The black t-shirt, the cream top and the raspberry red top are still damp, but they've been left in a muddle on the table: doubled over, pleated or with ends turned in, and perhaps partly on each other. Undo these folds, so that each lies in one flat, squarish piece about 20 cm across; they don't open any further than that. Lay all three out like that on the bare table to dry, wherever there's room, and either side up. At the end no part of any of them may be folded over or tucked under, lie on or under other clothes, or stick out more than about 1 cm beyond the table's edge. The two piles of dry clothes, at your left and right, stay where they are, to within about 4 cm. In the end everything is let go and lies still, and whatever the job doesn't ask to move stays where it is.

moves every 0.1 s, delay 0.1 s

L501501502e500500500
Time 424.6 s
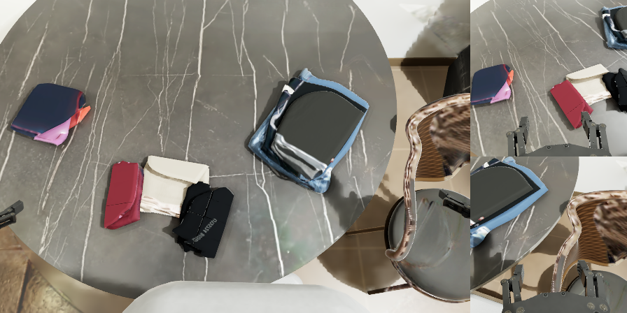C568 R618674305475560576595502530073e595651187 L401641291534558574590502457073e406632174

L502504506501500499500e499501502
L505507512502500498500e498502504
L508511519502499497500e496503506
L512515523502499496500e495504509
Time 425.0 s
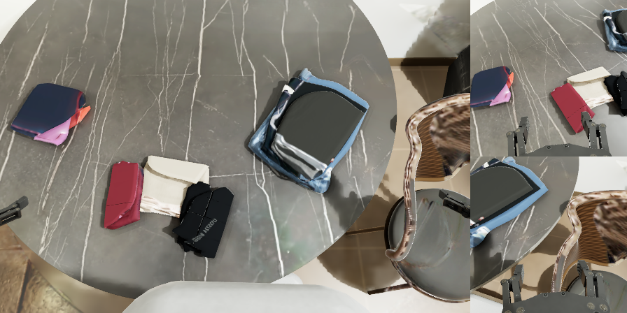C568 R618674305475560576595502530073e595651187 L402643294534556575591501458073e405632175

L515519526502499495500e494505510
L518522529502498494500e494505511
L521526530501497493500e493505512
L524529528500496493500e493505513
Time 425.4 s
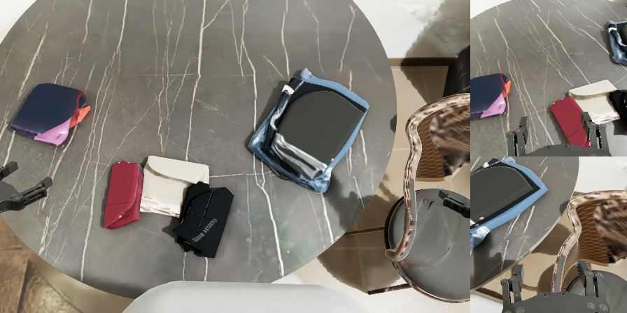C568 R618674305475560576595502530073e595651187 L407651305535551579592496461073e403634179

L526533526499496493500e493505513
L528536524497495493500e493505514
L528539519496494494500e493505515
L529541514495494494500e493504514
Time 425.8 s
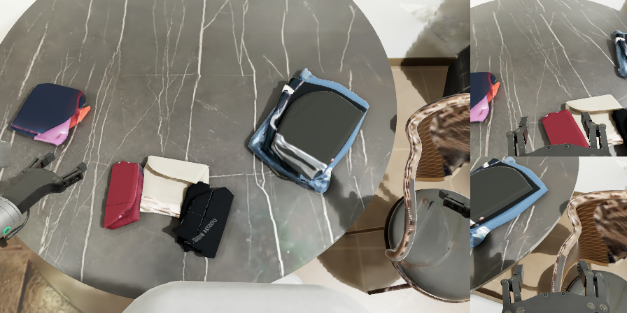C568 R618674305475560576595502530073e595651187 L416665316533549581594487470073e400636184

L529543508493494495500e493503514
L527544503491494496500e493503514
L525543498491494497500e494503513
L522542494491494499500e495502511
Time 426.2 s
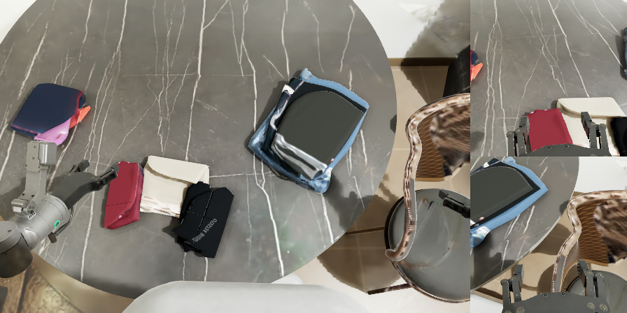C568 R618674305475560576595502530073e595651187 L426682320528555579596478481073e397637189

L519539490491495499500e496502510
L516533488492496500500e496501509
L511527489493497501500e497501507
L509520491494498500500e497501506
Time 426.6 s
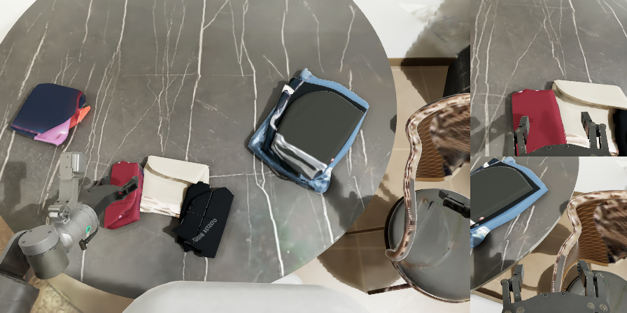C568 R618674305475560576595502530073e595651187 L433697316522564574597476492073e396638192

L505511495497499500500e498500504
L502504498e499500502
hold
hold
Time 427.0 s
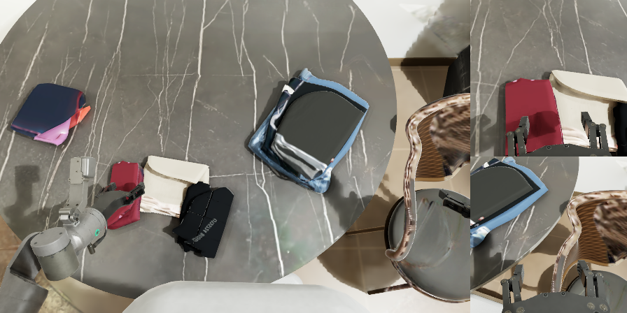C568 R618674305475560576595502530073e595651187 L435701314521567571597475494073e395638194

hold
hold
L499502500499500500467
L500503500499500500467
L500503501500500500478
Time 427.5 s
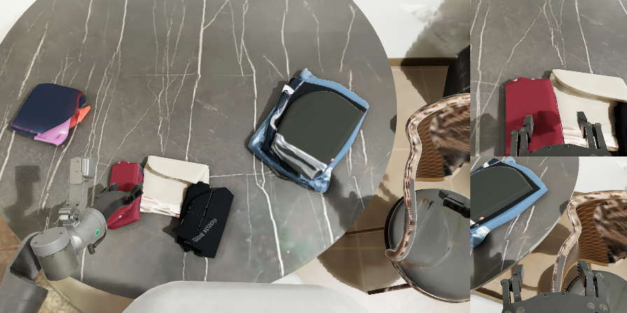C568 R618674305475560576595502530073e595651187 L435701314521567571597475494053e395638194

L501502501500500500495
L501502500
L501502500
L501503500
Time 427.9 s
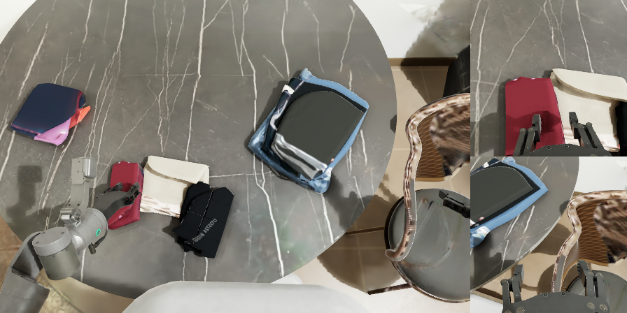C568 R618674305475560576595502530073e595651187 L435702314521567571597476494040e395638194

L501502500
L501502500
L502503501
L502503500
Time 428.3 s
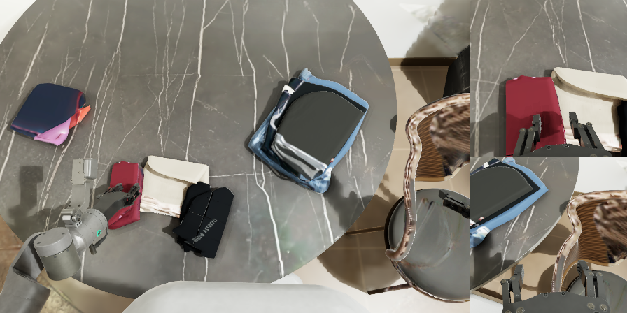C568 R618674305475560576595502530073e595651187 L435703314521567571597476494040e395638194

L502502500
L502503500
L502503500
L502502500
